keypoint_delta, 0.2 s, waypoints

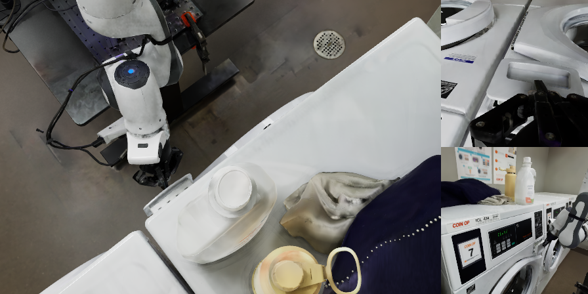R -131 1342 279, 11 88 -46, 75 23 62, 0. Camera 1065, 0 96 27, 100 0 0

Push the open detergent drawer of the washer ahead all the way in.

R510500486500495490507498495
